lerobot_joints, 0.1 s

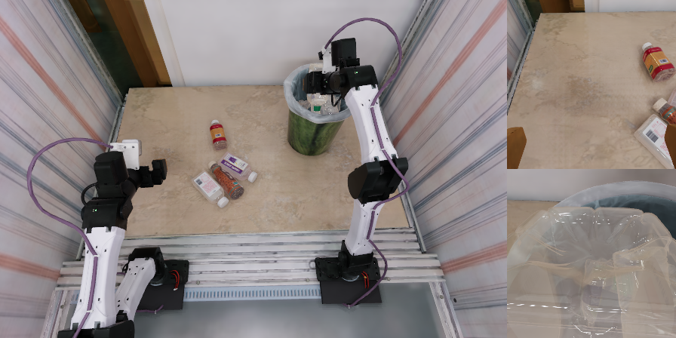R joints 8 116 130 -61 -5 4, 516 -219 307, 67 18 -72, 13 -98 -12, 55. L joints 2 42 51 -43 0 -1, 258 313 264, 82 3 -57, 4 -100 0, 92. Camera -161 -1 969, 49 -1 -87, -2 -100 0
{"right_j1.pos": 8.2, "right_j2.pos": 115.8, "right_j3.pos": 130.3, "right_j4.pos": -60.7, "right_j5.pos": -4.8, "right_j6.pos": 4.3, "right_grip.pos": 59, "left_j1.pos": 2.1, "left_j2.pos": 42.2, "left_j3.pos": 50.7, "left_j4.pos": -42.7, "left_j5.pos": 0.2, "left_j6.pos": -1.2, "left_grip.pos": 99}

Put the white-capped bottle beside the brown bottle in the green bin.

{"right_j1.pos": 8.6, "right_j2.pos": 120.3, "right_j3.pos": 129.3, "right_j4.pos": -63.8, "right_j5.pos": -5.6, "right_j6.pos": 4.8, "right_grip.pos": 21, "left_j1.pos": 2.1, "left_j2.pos": 42.2, "left_j3.pos": 50.8, "left_j4.pos": -42.7, "left_j5.pos": 0.2, "left_j6.pos": -1.2, "left_grip.pos": 100}
